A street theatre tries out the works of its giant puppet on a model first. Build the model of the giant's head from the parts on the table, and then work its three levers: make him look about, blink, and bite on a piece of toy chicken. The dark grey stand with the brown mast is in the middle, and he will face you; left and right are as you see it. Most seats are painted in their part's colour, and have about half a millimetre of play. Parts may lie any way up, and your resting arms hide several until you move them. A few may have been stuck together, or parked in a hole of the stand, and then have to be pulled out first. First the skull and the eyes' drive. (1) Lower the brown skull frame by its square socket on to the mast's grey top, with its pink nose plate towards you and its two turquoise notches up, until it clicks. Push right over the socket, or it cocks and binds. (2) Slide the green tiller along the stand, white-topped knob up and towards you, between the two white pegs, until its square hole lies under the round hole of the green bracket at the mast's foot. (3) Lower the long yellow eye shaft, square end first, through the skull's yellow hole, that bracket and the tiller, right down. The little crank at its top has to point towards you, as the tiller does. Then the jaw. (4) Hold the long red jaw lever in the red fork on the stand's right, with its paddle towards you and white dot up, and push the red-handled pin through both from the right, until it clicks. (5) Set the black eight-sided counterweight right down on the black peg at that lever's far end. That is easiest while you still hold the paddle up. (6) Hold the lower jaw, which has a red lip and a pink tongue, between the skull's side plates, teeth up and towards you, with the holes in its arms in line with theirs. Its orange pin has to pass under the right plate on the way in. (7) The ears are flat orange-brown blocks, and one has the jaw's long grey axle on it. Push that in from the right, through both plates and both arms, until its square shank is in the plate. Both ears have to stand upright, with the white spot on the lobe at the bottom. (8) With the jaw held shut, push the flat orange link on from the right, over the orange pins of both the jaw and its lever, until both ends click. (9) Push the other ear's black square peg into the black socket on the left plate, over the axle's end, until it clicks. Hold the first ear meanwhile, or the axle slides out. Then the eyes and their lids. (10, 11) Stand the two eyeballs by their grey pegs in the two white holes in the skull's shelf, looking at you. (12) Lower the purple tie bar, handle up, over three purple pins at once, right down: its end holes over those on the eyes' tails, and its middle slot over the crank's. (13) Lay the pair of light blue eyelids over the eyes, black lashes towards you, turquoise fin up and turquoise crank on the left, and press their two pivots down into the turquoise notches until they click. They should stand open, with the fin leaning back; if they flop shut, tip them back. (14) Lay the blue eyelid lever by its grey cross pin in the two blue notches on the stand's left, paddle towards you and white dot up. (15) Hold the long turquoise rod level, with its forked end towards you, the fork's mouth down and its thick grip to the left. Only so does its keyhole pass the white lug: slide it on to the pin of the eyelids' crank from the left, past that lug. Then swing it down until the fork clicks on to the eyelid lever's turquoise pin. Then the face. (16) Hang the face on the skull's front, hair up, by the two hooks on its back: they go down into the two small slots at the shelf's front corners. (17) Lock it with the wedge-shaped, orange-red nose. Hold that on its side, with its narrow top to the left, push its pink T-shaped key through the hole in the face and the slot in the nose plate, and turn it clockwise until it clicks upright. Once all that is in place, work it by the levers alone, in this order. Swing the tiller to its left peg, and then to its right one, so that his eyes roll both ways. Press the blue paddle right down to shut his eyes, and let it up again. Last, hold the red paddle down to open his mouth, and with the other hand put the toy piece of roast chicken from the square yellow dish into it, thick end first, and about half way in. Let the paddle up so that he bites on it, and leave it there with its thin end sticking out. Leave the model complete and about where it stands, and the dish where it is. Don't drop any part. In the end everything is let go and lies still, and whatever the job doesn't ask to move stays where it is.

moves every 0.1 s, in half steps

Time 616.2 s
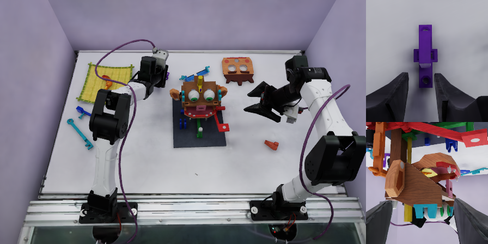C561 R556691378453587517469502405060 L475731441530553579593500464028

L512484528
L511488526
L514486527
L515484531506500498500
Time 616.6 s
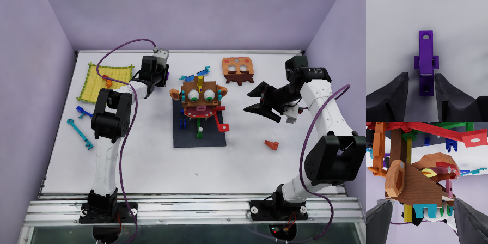C561 R556691378453587517469502405060 L475733443530553579593500464028

L514482527506500498500
L512480521506500498500
L511478517
L510474516506500498500
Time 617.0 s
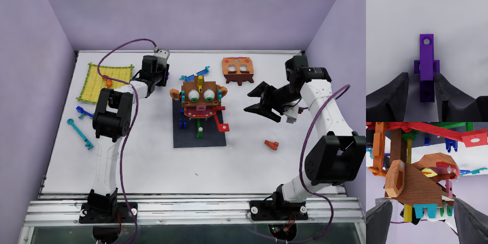C561 R556691378453587517469502405060 L476734444530553579593500464028

L510474516506500498500
L510474516506500498500
L510476516506500498500
L507486508
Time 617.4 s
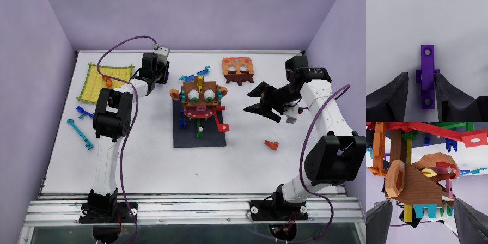C561 R556691378453587517469502405060 L476730447531550581593500464028

L506498500
L503506497
L501506497
L497506499
